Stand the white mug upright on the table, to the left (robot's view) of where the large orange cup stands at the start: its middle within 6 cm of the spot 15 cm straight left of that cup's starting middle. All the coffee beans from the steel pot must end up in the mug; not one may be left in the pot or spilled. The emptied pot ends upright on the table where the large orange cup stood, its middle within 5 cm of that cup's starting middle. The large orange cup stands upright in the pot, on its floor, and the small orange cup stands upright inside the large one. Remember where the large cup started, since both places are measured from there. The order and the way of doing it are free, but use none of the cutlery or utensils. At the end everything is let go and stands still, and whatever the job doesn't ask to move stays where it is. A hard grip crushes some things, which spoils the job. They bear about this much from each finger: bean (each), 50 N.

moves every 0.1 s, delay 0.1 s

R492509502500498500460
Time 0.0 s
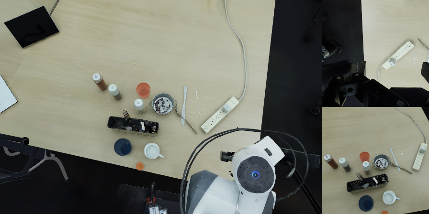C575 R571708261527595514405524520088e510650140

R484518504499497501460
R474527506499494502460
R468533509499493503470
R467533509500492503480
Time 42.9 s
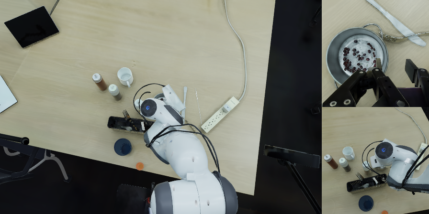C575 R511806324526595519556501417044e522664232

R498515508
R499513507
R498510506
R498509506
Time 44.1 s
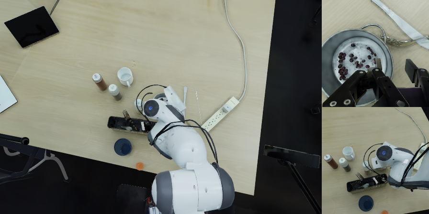C575 R513815326525595519556501417044e522671238

R498500503
R499501501
hold
hold
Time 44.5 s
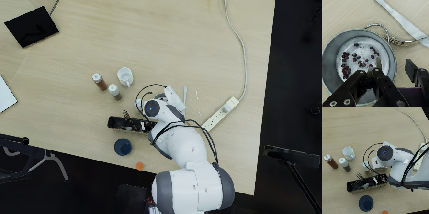C575 R512815327524595520557503418044e522671238

hold
hold
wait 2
R500499500500500500460
R500499500500500500460
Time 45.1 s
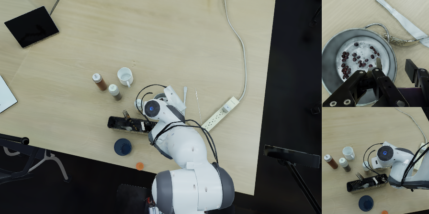C575 R512815327523595520557503418042e522671238

R500499500500500500461
R500499500500500500471
R500499500500500500481
R500499500500500500492
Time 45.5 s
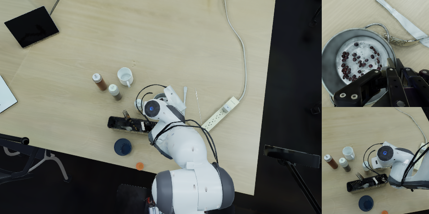C575 R512815327523595520557503418007e522671238

R500486499500500500495
R500474499500500500495
R493459507498506501495
R487446513496512503495
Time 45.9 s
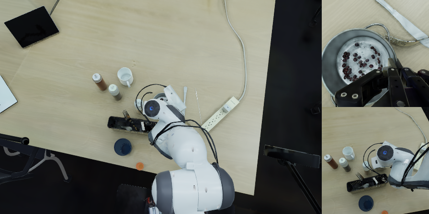C575 R512813328523595521556504417005e522670237

R480447520493515505495
R475453524491515508495
R477467522491513508496
R475476523490512511495
